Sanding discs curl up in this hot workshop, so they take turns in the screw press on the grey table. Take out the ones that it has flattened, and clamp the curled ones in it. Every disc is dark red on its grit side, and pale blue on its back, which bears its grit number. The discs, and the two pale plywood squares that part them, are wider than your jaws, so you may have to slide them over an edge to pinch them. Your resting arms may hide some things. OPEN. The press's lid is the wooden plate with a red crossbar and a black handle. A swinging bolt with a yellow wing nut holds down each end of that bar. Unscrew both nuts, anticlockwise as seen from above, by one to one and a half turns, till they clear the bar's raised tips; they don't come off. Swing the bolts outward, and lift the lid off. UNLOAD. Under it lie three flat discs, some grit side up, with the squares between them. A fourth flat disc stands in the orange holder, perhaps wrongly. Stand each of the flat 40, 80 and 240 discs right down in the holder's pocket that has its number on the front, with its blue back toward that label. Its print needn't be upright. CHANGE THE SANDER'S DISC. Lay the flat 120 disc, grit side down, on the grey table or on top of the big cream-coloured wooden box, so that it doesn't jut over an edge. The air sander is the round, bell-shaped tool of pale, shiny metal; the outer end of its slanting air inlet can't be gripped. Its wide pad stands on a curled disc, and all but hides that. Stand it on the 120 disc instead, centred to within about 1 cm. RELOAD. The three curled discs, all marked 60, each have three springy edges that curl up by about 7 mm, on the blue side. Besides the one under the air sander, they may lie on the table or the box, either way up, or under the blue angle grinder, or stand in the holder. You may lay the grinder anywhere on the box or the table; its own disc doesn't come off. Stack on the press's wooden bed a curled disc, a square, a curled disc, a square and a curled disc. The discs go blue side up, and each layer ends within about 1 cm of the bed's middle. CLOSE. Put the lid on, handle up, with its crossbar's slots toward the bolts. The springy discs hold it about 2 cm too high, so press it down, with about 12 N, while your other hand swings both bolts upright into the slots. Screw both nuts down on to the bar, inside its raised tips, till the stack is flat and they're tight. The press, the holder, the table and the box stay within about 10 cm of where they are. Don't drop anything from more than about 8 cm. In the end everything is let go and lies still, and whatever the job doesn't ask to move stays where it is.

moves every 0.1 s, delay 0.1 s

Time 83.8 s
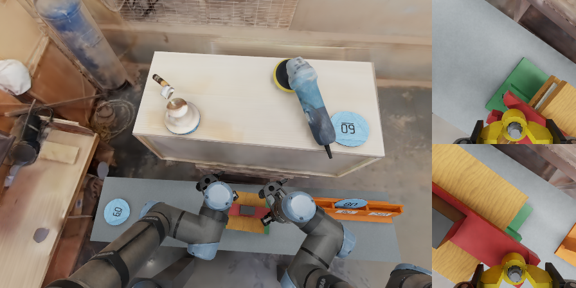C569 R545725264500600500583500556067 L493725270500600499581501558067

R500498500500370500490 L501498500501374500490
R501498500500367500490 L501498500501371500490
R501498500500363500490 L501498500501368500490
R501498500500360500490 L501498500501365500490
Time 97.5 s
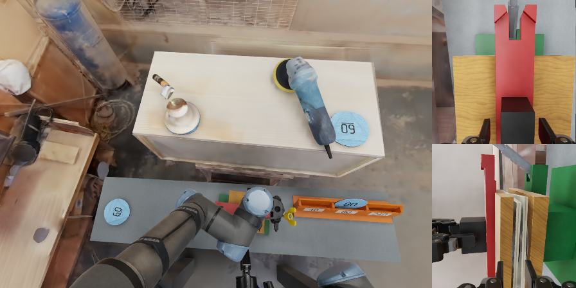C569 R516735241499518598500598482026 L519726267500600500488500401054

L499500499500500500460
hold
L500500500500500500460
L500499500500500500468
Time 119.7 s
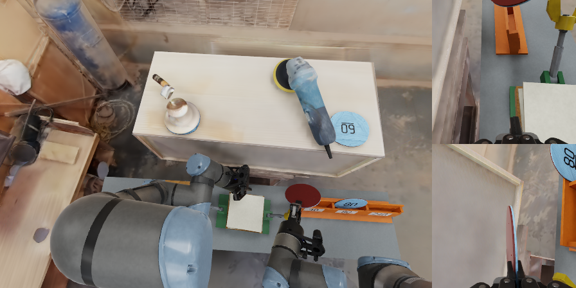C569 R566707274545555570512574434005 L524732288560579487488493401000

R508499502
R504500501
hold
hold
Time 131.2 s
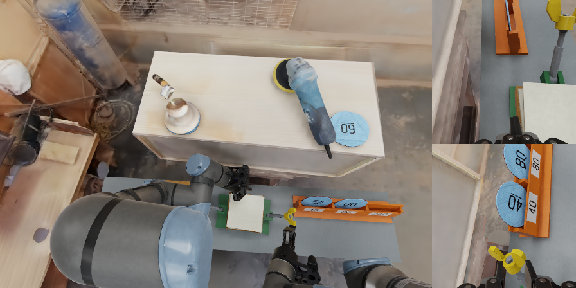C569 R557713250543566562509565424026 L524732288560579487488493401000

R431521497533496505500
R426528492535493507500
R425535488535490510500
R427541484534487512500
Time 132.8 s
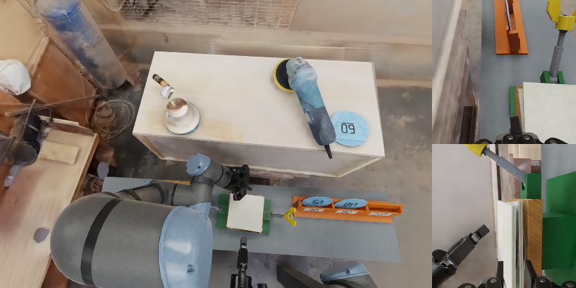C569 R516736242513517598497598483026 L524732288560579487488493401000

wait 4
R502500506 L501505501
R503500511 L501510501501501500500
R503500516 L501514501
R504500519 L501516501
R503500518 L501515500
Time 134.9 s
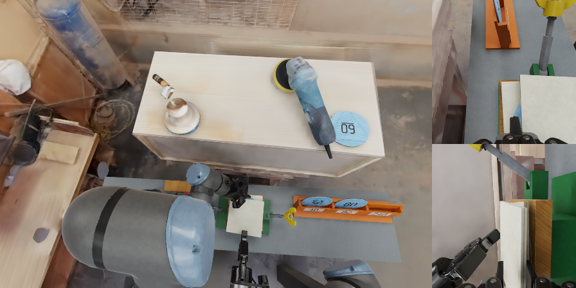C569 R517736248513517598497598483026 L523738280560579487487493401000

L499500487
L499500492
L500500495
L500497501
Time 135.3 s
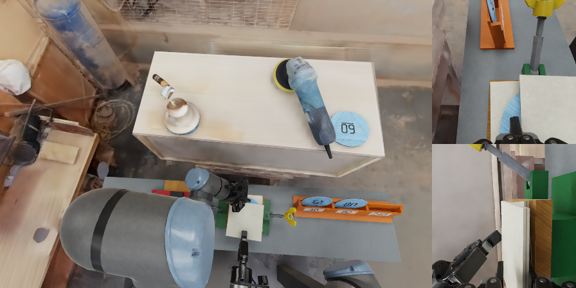C569 R517736248513517598497598483026 L523738278560579487487493401000

L501493506
R500501500500500500474 L502492512
R500500500500500500474 L502491517
R500500500500500500474 L503492520
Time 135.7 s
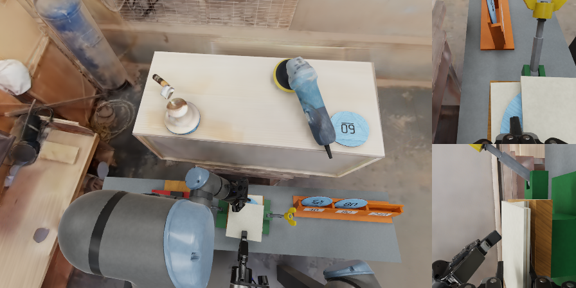C569 R517736248513518598497598483026 L523737278560578486487493401000

L503493520
R500500500500500500484 L502495517
R500500500500500500492 L502495516
R500500500500500500492 L502496515
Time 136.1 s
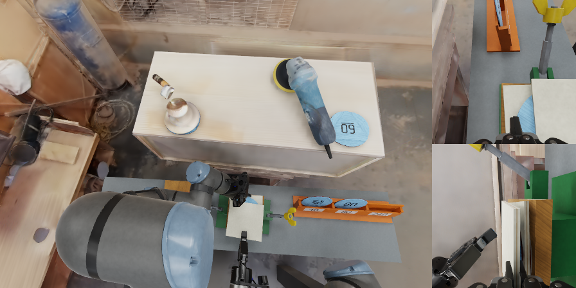C569 R517736248513517598497598483009 L524735283560578486487493401000

R500500500500500500492 L502496515
L501497513
R500497500 L501497511
R500495500 L501498509
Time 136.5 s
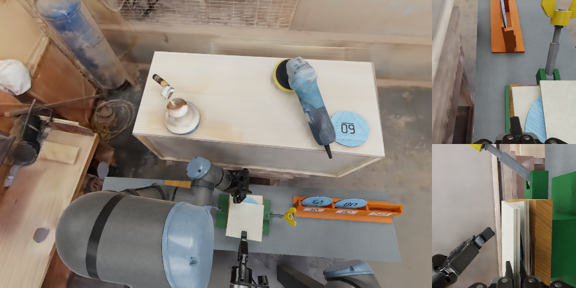C569 R517736248513517598497598483008 L524734286560579486487493401000

R500492500 L500498508
R500492500 L500499506
R501492500 L500499505
R501492500 L500499503
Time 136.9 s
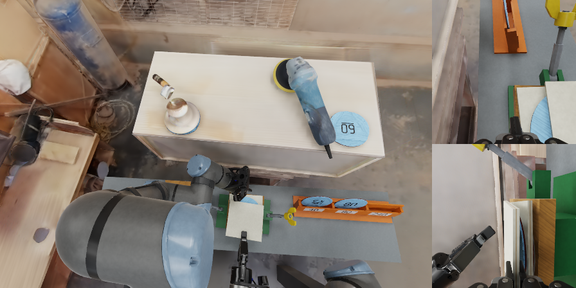C569 R517735248513518598497598483008 L524734287560579486487493401000

R501492501 L500500502
R501492501
R501493501
R501493501
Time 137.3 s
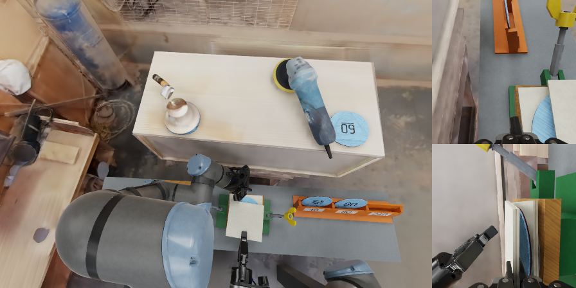C569 R517733248513518598497598483007 L524734288560579486487493401000

R501494501
R501494501
R501495500
R501495500
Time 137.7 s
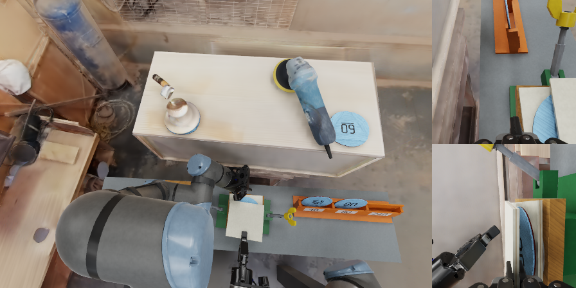C569 R517731248513518598497598483007 L524734288560579486487493401000

R500495500
R501495501
R500495501
R501495501
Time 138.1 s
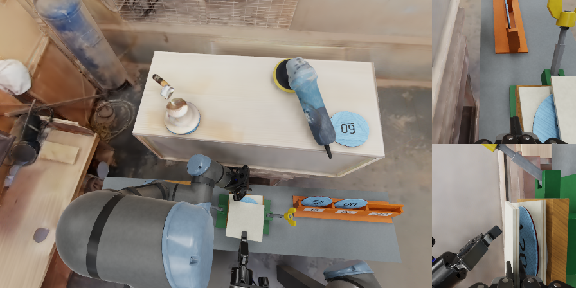C569 R517731248513518598497598483007 L524734288560579486487493401000

R501495501
R501495501
R501495501
R501496501
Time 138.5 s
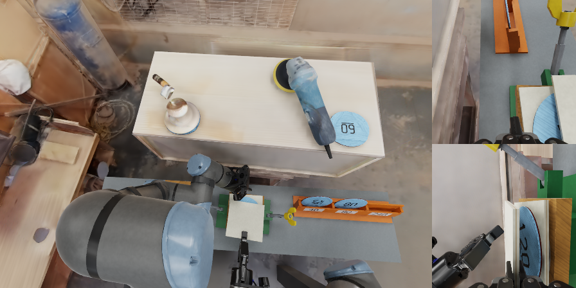C569 R517730248513518598497598483007 L524734288560579486487493401000

R501496501
R501497501
R501498500
hold
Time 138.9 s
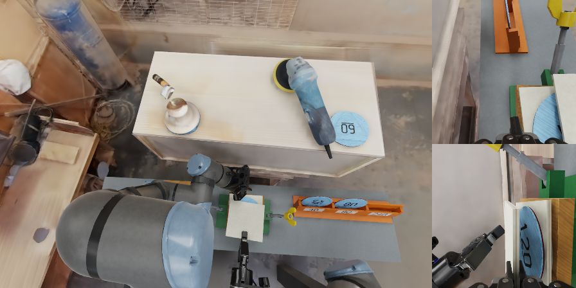C569 R517729248513518598497598483007 L524734288560579486487493401000

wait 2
R499500492
R497502469499500500493
R497503439
R499502408
R506500389500499501493
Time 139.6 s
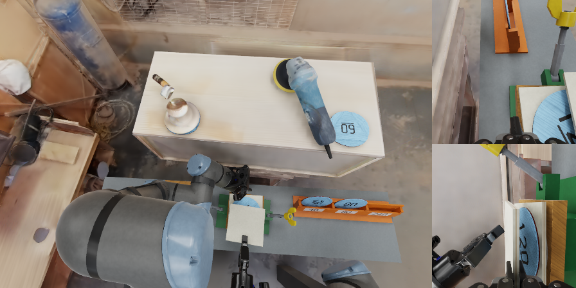C569 R517729242513518598498598482007 L524734288560579486487493401000

R514496387
R516495405502499501493
R514495434
R510497460
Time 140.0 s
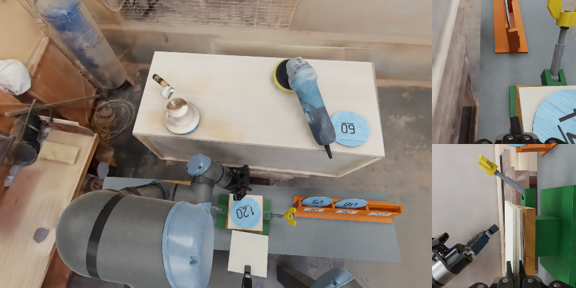C569 R519728217512518598497598483007 L524734288560579486487493401000

R505499479
R502500489
R501500495
R500501497
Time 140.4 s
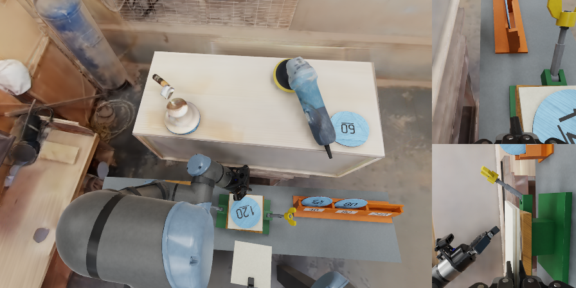C569 R521728209512517598497599484007 L524734288560579486487493401000

hold
hold
hold
hold
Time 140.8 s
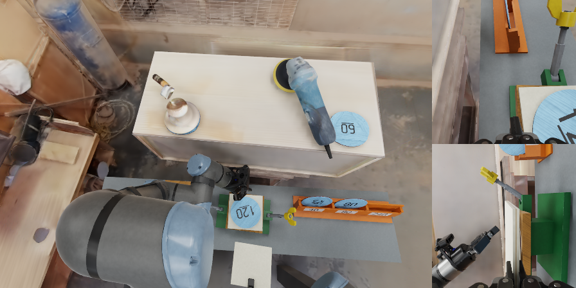C569 R521728209512517598497599484007 L524734288560579486487493401000

R504505501500501500493
R515520502500503500493
R533540504501506499493
R554560508502510499493
R574575515503513498493
R589583522504515498493
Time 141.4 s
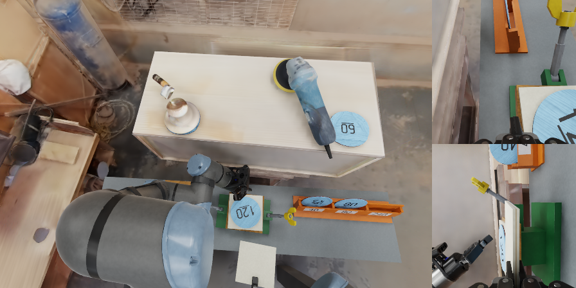C569 R527736209516516597497599484007 L524734288560579486487493401000

R598582530504516498493
R578561526503513498493
R575552529504512498493
R566541528504511499493
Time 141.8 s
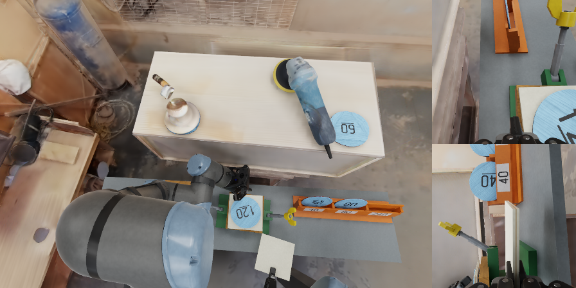C569 R550757216529513595496599488007 L524734288560579486487493401000

R554532524503509499493
R539521518502506499493
R524512511501504500493
R513505506
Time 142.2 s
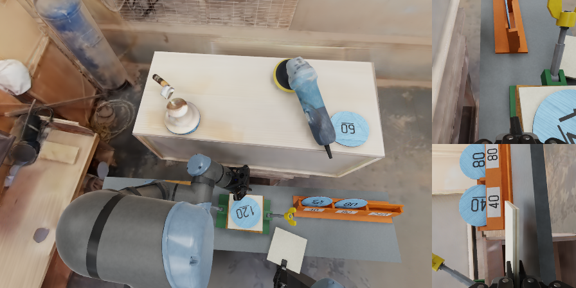C569 R561764220535510593496599490007 L524734288560579486487493401000

R506502503
R503500502
R502499501
hold
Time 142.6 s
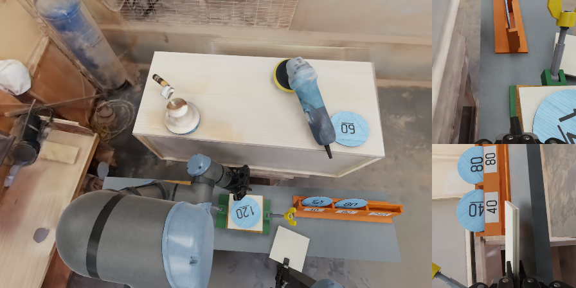C569 R563765221537510592496599491007 L524734288560579486487493401000

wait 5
R499505500
R499509500
R499514500
R499517500
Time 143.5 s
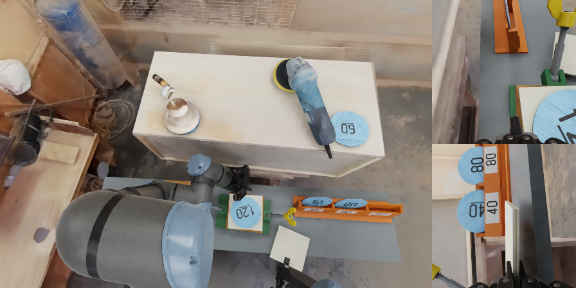C569 R564765222537510592496600491007 L524734288560579486487493401000

R500516500
R500513500
R500511500500500500521
R500510500500500500521
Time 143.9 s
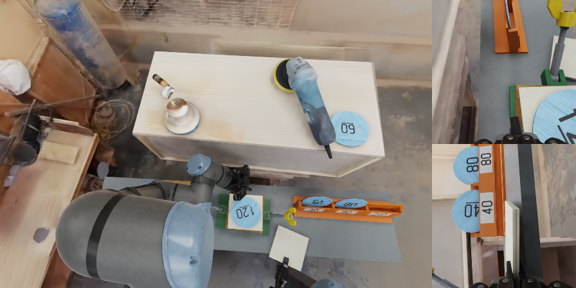C569 R564769222537510592496600491007 L524734288560579486487493401000

R500508500500500500521
R500506500500500500521
R499505499500500500515
R499503499
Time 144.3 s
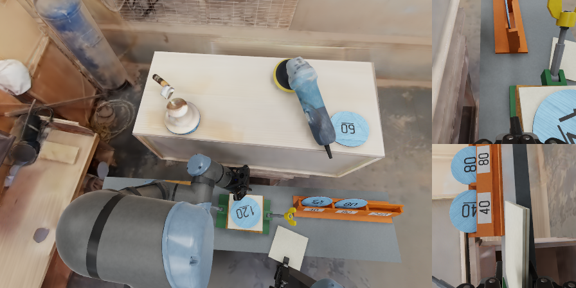C569 R564770222537510593496600491028 L524734288560579486487493401000

R498501495
R496499491
R495497488
R494496485
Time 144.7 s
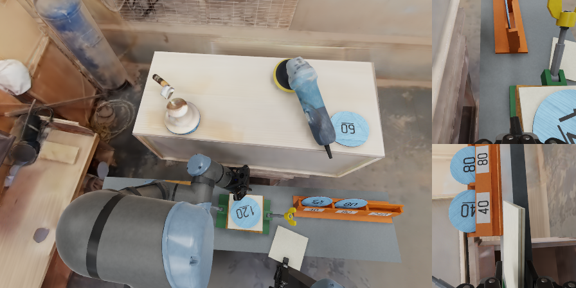C569 R563771221537510593496600491028 L524734288560579486487493401000

R494496484
R494496485
R495496486
R495496488
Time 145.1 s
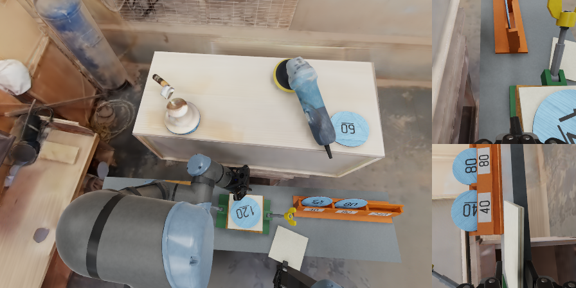C569 R562770218537510593496600491028 L524734288560579486487493401000

R496496489
R496496490
R497497492
R497492492
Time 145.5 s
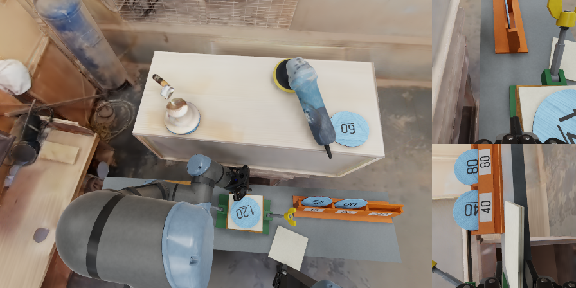C569 R561770215537510593496600491028 L524734288560579486487493401000

R497487492
R497483491
R498484493
R499488495
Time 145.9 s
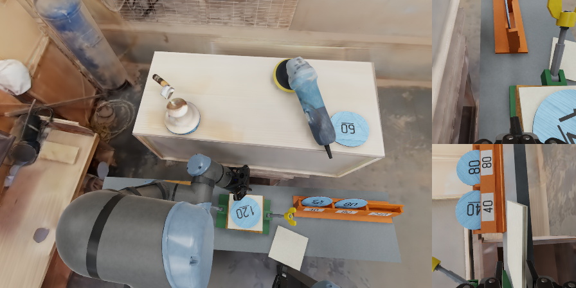C569 R560768213537510593496600491028 L524734288560579486487493401000

R500492497
R500495499
R500496500
R500497500
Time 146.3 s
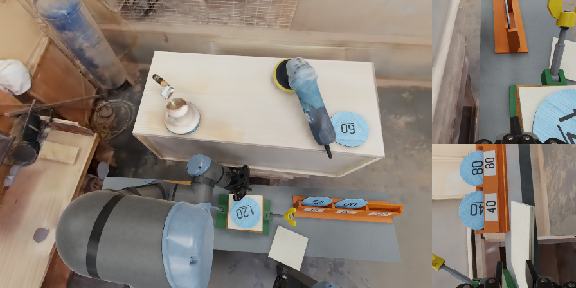C569 R560766212537510593496600491028 L524734288560579486487493401000

R500497500
hold
hold
hold
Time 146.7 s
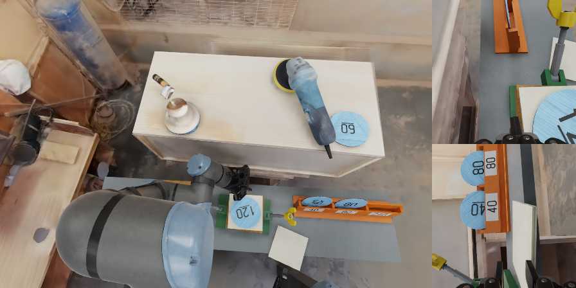C569 R560765212537510593496600491028 L524734288560579486487493401000

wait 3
R496500501
R486496504499498499500
R469490510497495499500
R451482517494492499500
R433473527493490500500
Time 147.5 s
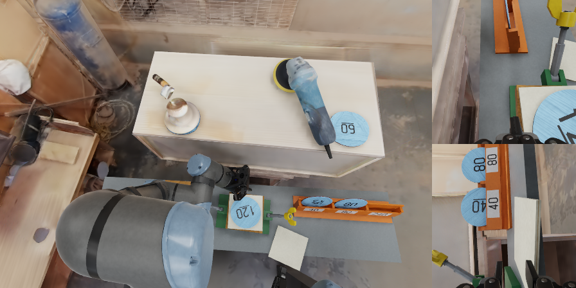C569 R557764213535510593497599490028 L524734288560579486487493401000

R421463539493488500500
R414454549494487501500
R413447558495486502500
R417443564497487502500
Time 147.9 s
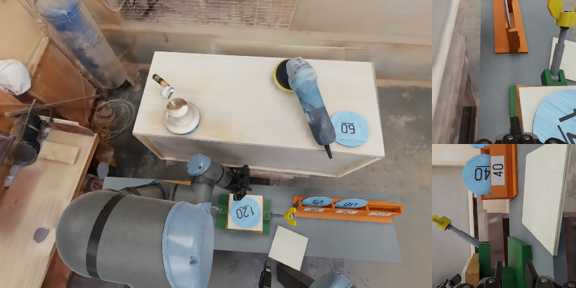C569 R539756221527516595498599484028 L524734288560579486487493401000

R427442564499488502500
R441447559500489502500
R457458547501492502500
R473471532501495501500
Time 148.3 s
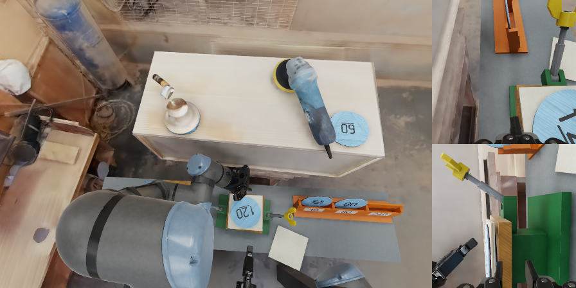C569 R521743236516518597498598482028 L524734288560579486487493401000

R485483519501497501500
R492491510
R496495505
R498498502
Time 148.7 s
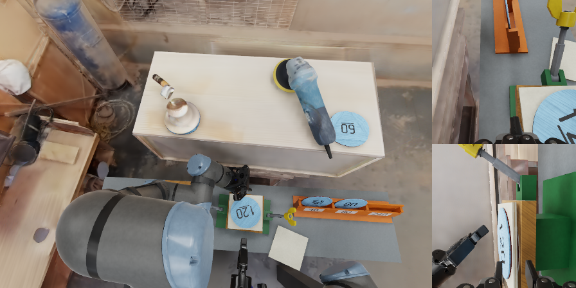C569 R516738242513518598498598483028 L524734288560579486487493401000

hold
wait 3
R501500505 L499503495
R502500510 L498506490
R502500510 L498507490
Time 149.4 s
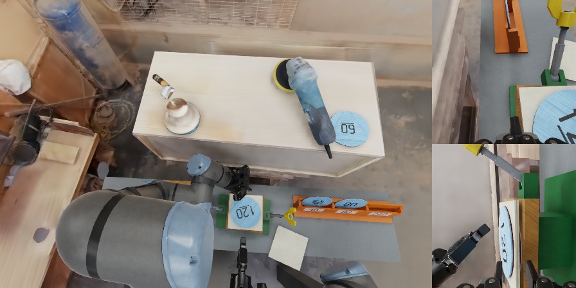C569 R516737242513517598498598483028 L524734288560579486487493401000

R502500513 L498511491
R502500514 L499514494
R502500514 L499514496
R502501513 L499514497
